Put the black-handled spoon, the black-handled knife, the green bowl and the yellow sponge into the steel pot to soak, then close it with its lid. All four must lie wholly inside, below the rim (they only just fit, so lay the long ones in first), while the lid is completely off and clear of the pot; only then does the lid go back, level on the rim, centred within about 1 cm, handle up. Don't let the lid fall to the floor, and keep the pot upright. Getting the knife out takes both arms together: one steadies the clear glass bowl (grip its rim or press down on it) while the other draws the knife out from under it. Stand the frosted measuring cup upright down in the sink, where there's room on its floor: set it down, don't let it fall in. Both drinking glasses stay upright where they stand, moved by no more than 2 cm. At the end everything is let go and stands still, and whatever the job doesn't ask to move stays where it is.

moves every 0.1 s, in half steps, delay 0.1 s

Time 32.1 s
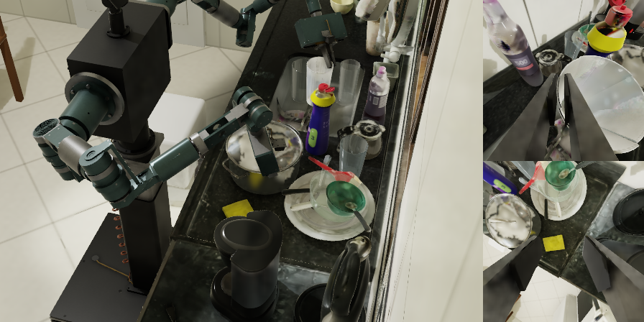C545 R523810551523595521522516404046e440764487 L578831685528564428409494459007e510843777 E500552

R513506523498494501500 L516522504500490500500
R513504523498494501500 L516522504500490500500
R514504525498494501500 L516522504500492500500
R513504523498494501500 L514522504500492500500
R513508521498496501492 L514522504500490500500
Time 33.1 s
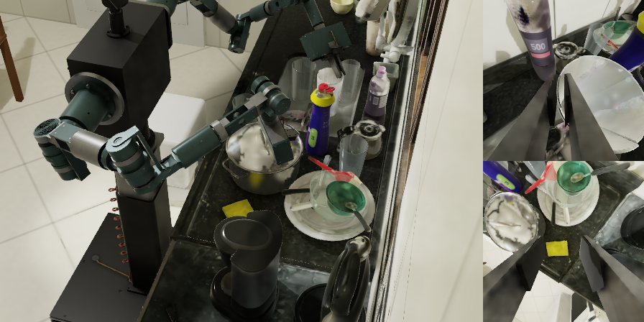C545 R530815563520596519530513405039e451764497 L586843687540564435418494444007e505850776 E500552

R509512518 L511520503500492500500
R509514516498498501487 L507522502
R511518516497498503487 L507526502500496500500
R509518518 L507526502500494500500
R509518518498500501500 L504526501
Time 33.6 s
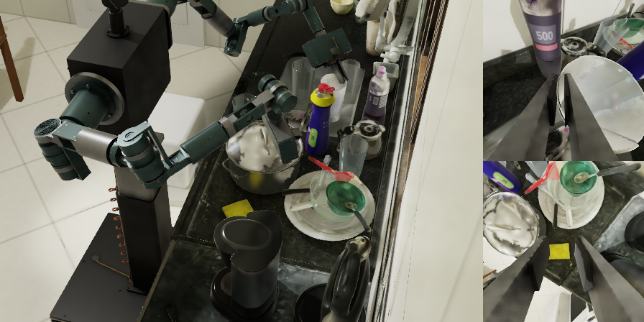C545 R533819568518597518531512406028e455765502 L589849688544564437421494439007e502853775 E500552

R511520517497502503500 L505526503501496502500
R512520519 L507528504
R509518518 L506526500500496500500e486518487
R505510509 L502526501e484520488
L500528500
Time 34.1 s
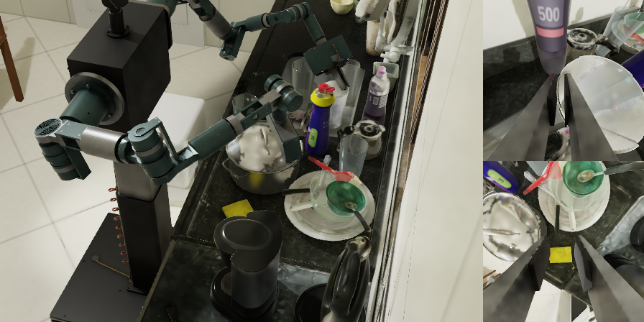C545 R536824572517597516530511405027e459767506 L591857688546564439424494436007e499857774 E500552

L500528500
L500528500
L500528500
L501528502
L501530502
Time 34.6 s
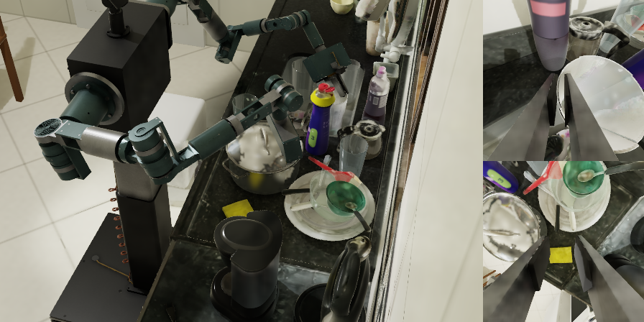C545 R536824572517597516530510405027e459767506 L591863688546564439424494436007e496860773 E500552

L498520501
L498518501
L500524500
L500530500
L500530500
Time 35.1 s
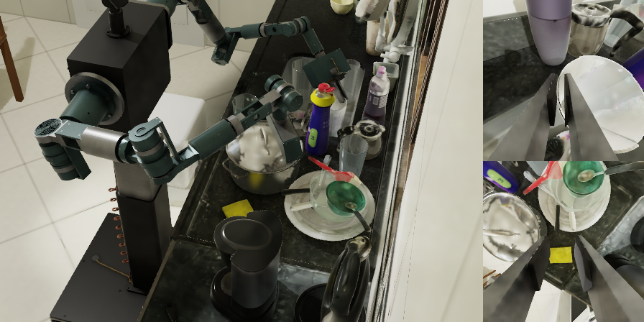C545 R536824572517597516530510405027e459767507 L591870688547564439424494435007e493862773 E500552

L498528501
L498528501
L500526500
L500520500
L498518501
